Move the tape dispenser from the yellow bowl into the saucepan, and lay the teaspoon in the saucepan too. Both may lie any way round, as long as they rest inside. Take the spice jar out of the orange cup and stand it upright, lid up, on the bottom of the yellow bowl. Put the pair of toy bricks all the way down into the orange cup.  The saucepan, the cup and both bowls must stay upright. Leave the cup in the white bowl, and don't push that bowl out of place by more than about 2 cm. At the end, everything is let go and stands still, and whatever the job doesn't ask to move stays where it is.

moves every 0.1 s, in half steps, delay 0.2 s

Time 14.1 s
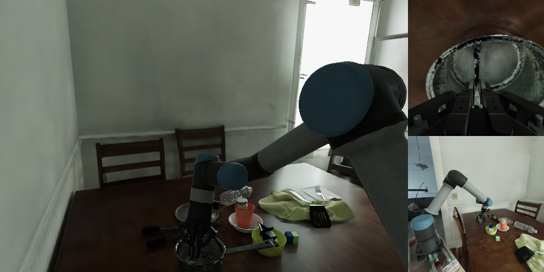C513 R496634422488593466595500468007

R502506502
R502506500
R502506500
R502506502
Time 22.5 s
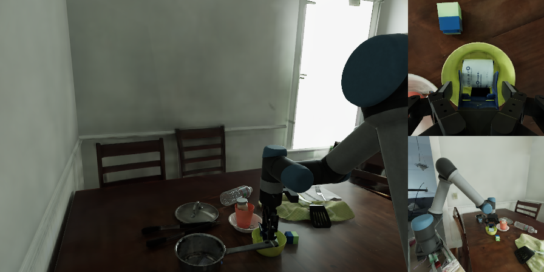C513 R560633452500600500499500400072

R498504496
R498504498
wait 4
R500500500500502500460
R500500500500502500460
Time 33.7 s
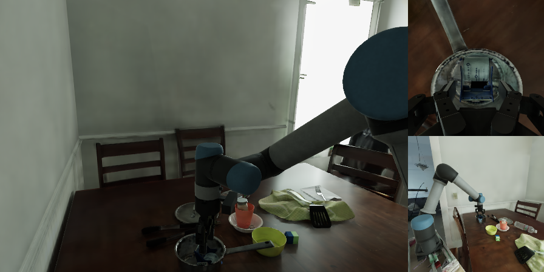C513 R506624421500600500468500405063

R500490502
R500494502
R500494500
R500494500
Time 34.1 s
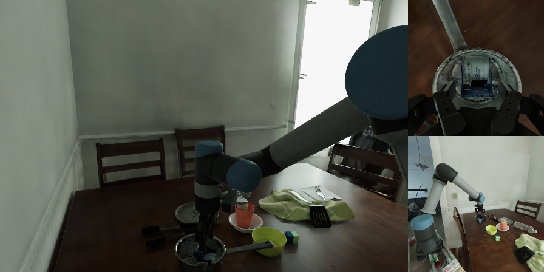C513 R505622421500600500468500405063

hold
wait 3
R502498516500498498500
R513494564498496496500
R531488628497492492500
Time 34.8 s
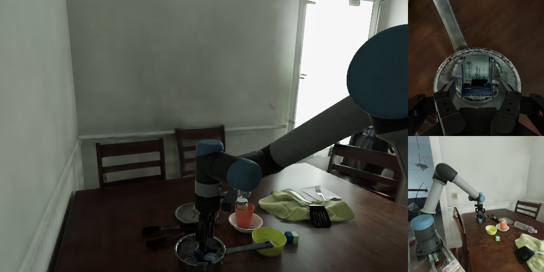C513 R506622421500600500468500405063

R557484685493488489500
R584480718491486487500
R611480727489484487500
R628482714489484489500
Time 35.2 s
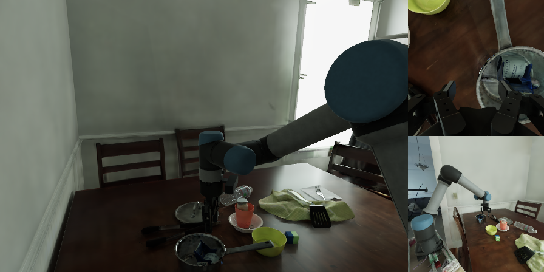C513 R514618450506600497474499403063

R634486685487486491500
R616490643489488493500
R579496589492492495500
R538502540
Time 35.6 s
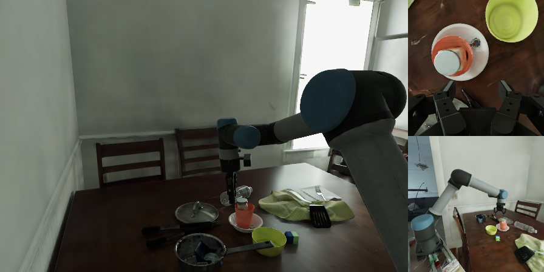C513 R537614484512599491483493402063

R511506509
R502506502
R502508500
R502506500
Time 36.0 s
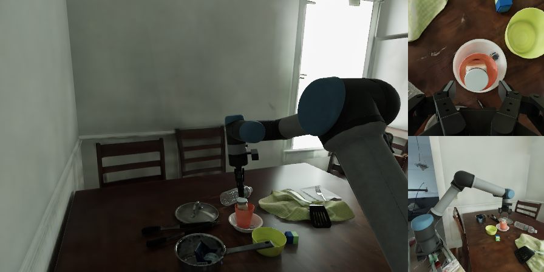C513 R541613489513599490485492401063

R502508500
R500504502
hold
hold
hold
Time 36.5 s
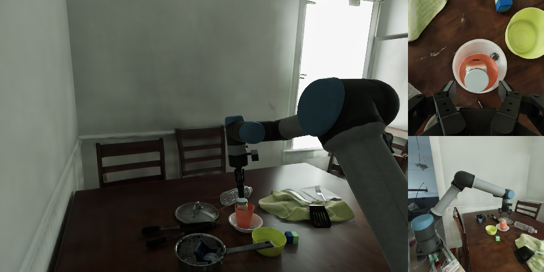C513 R541614489513599490485492401063

hold
R500508500
R502512500
R502516498498502502500
R502514498
R500512498
R500510500
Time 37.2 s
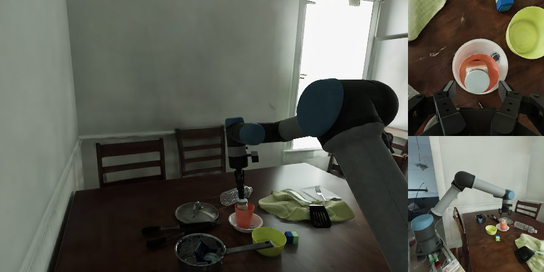C513 R542616489513599489484492402063

R500510498
R500512498
R500512498
R500510500
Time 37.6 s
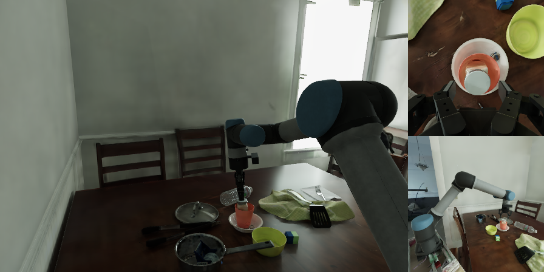C513 R542618489513599489484491402063

R502510498
R502510498
R502508498
R500506500
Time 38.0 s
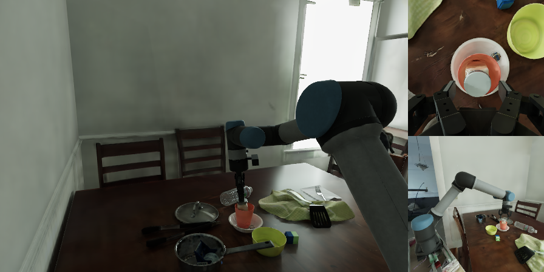C513 R542619489513599489484491402063

R500508498
R500508498
R500508498
R500506500
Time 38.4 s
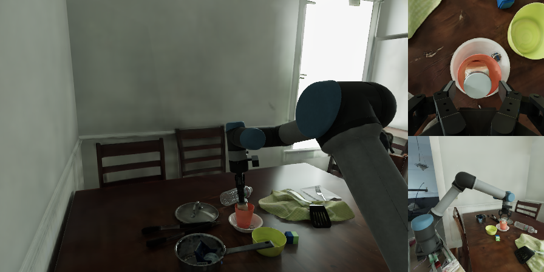C513 R542620489513599489484491402063

R500508498
R500508498
R500508498
R500508500
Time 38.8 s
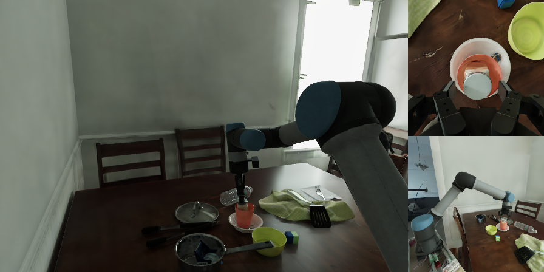C513 R542621489513599489484491402063

R500506498
R500504498
hold
hold
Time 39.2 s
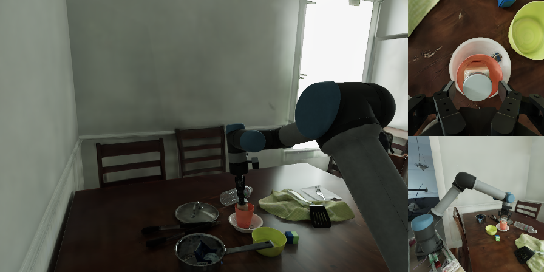C513 R542622489513599489484491402063

hold
R500498500500500500460
R500498500500500500460
R500498500500500500460
R500498500500500500460
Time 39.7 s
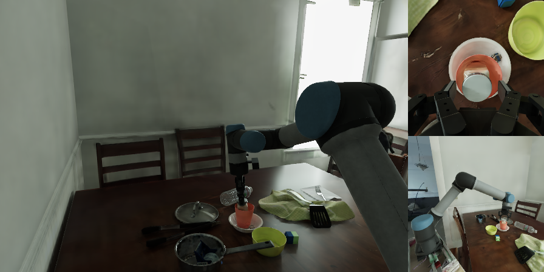C513 R542622489513599489484491402054

R500498500500500500460
R500498500500500500460
R502488498502500502460
R504476496506500505490
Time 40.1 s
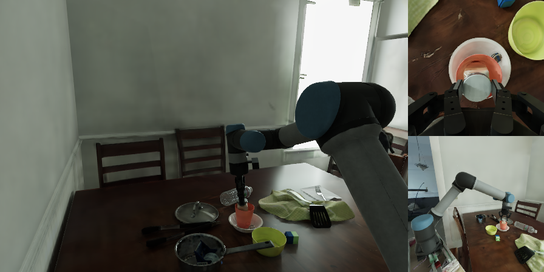C513 R542622489513599489484491402042

R506466497507500507490
R506462497507500507490
R506462497505500507490
R504462496505500507490
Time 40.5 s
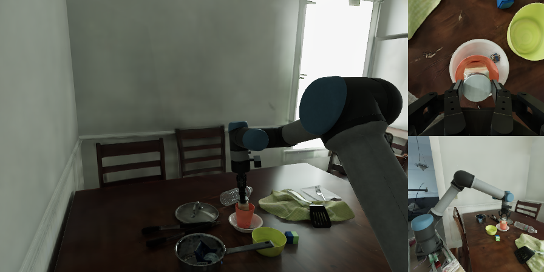C513 R543618488510599492484493401042

R504464496505500509490
R504474498505500507490
R504472498504500504490
R502468500504500502490
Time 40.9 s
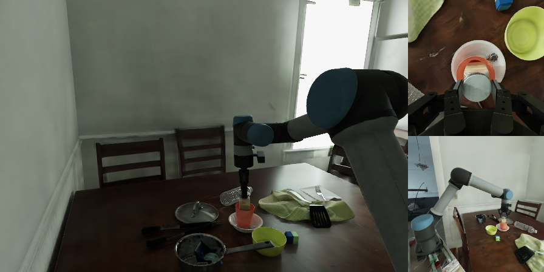C513 R544613487505600494484495401042

R502460500
R502460500504500504490
R502462500
R502470500
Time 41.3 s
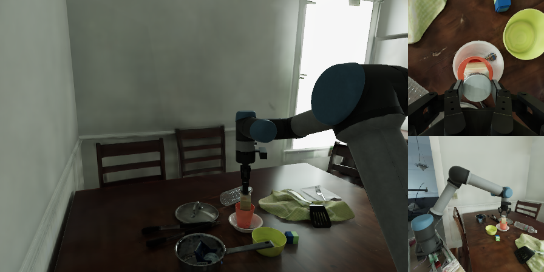C513 R545608487504600496485496401042

R502470500504500502490
R502466498
R502460498506500505490
R502460498
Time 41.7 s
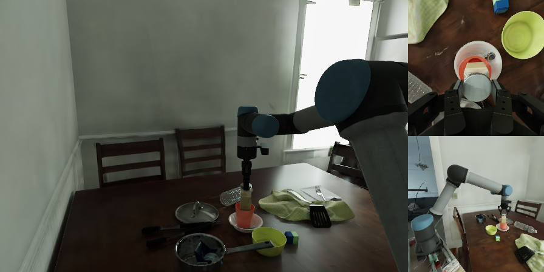C513 R545603486502600497485498401042

R502460500504500504490
R502470500
R500482500
R500490500
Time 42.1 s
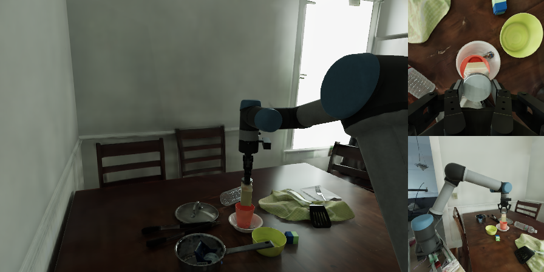C513 R545598486501600498485499401042

R500492500
R500494500
R500496502
hold
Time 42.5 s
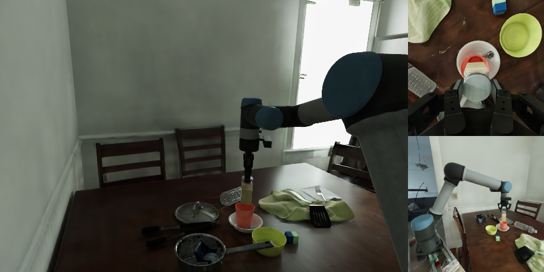C513 R546596486500600499485499401042

hold
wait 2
R505500490
R515502467500496500490
R531506437500494500490
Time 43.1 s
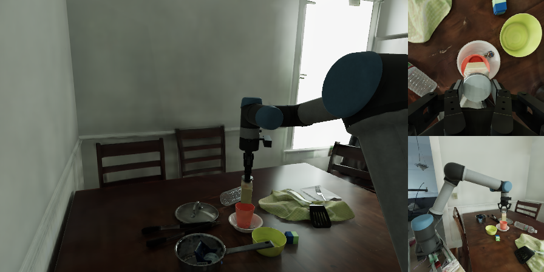C513 R546596486500600499485499401042

R546514406500492500490
R554518387502492500490
R555524375500492500490
R551526381500492500490
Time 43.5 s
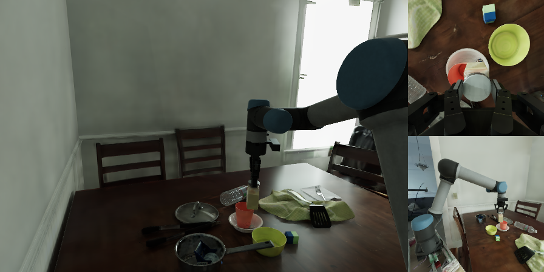C513 R553598471500600499489499401042

R543524398500494500490
R529518433
R513508469
R503504492
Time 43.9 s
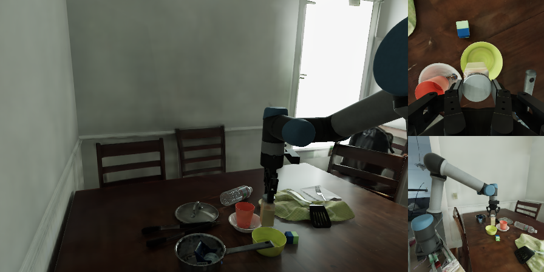C513 R561602452500600499493499400042

hold
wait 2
R500512500
R500524500
R500534500
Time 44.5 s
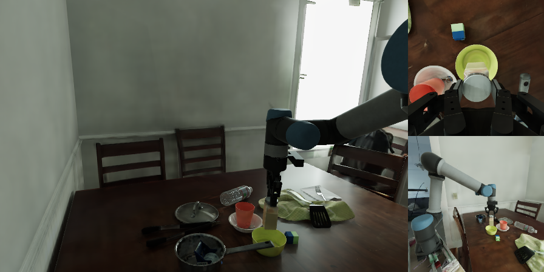C513 R561602451500600500493500400042

R500536498
R500536498
R502536498
R500534500
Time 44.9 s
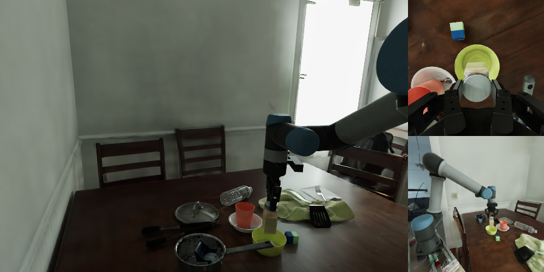C513 R561608451500600500493500400042

R500532498
R500528498
R500526498
R500524500
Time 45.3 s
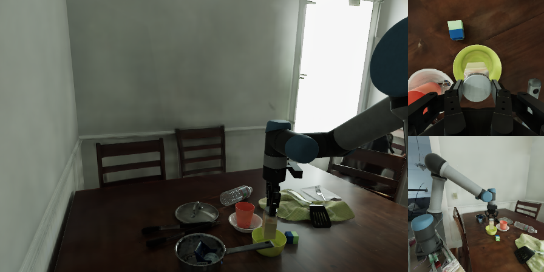C513 R561613451500600500493500400042

R500522498
R500522498
R500520498
R500520498
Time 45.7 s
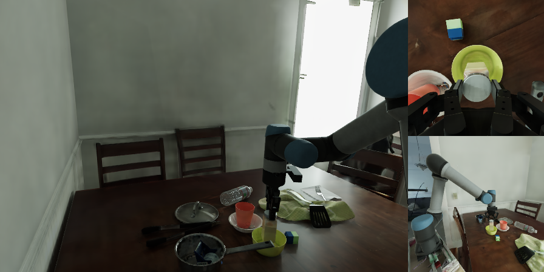C513 R561615451500600500493500400042

R500516498
R500516498
R500514498
R500514498
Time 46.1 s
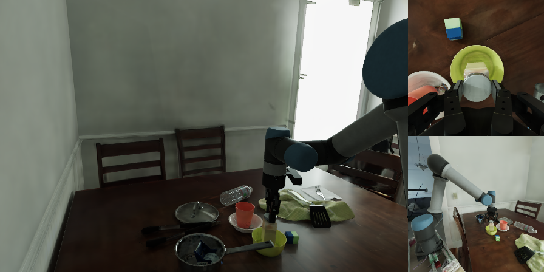C513 R561618451500600500493500400042

R500514498
R500514498
R500512498
R500512498
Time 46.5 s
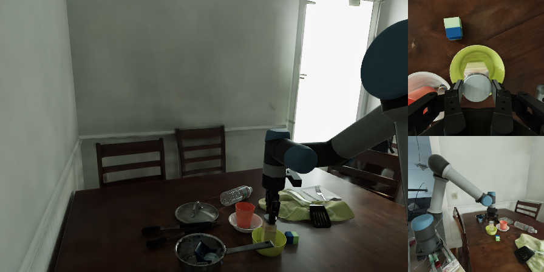C513 R561619451500600500493500400042

R500512500
R500512498
R500510498
R500510498
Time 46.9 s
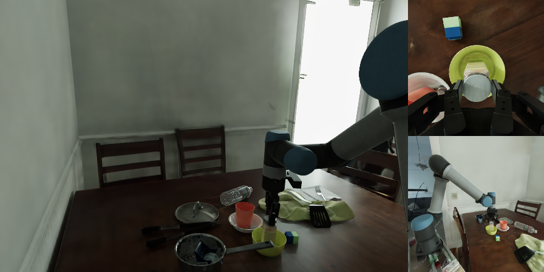C513 R561620451500600500493500400042

R500510500
R500512500
R500512498
R500512498
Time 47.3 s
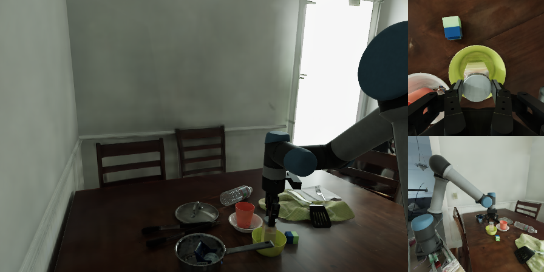C513 R561621451500600500493500400042

R500508498
R500506498
R500506498
R500506498
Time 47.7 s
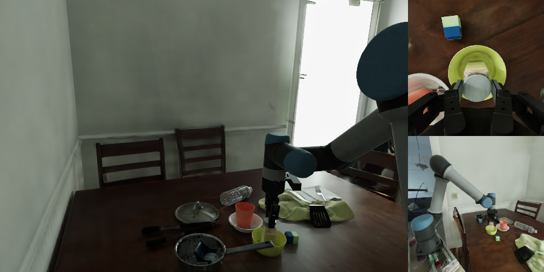C513 R561622451500600500493500400042

hold
hold
hold
R500500500500498500518
R500498500500498500518
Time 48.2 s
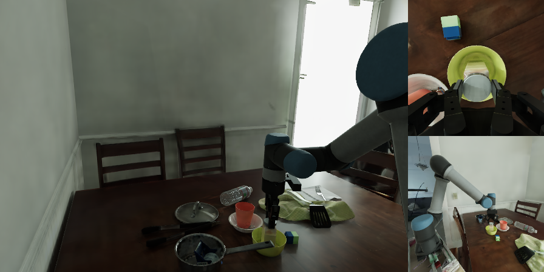C513 R561623451500600500493500400042

R500498500500498500518
R500498500500500500513
R500486500
R500474500
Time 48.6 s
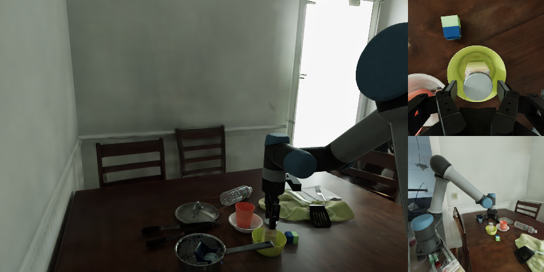C513 R561623451500600499494499400060

R500466500
R500474502
R500480502
R500488502
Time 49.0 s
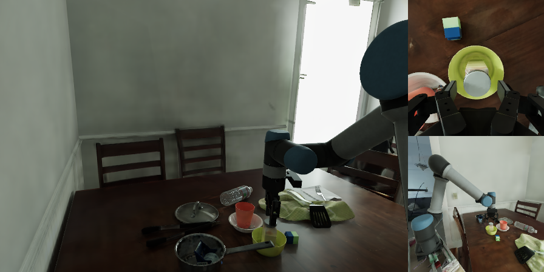C513 R561619451500600499494499400060

R500490502
R500494502
R500494502
hold
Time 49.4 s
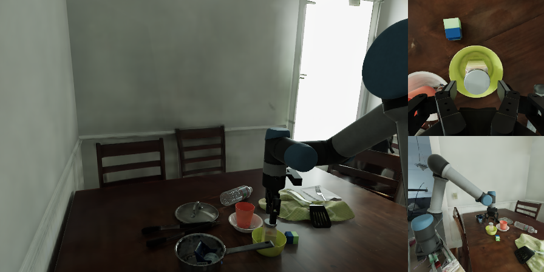C513 R561618451500600499494499400060

hold
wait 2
R528500517500496500500
R595500550500488500500
R659500577500482500500
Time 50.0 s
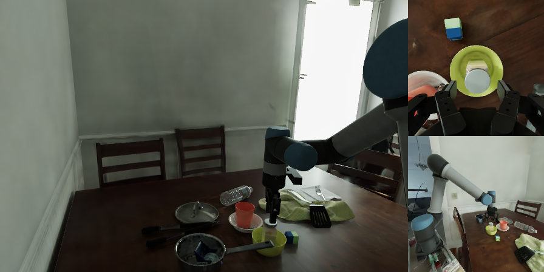C513 R562617451500600500494500400060

R654502566500484500500
R585504533500492500500
R523504506
R500504498
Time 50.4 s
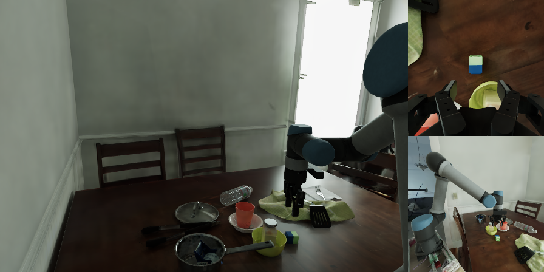C513 R584617462500600500503500400060

R500504498
R500504498
R500504498
R500504500
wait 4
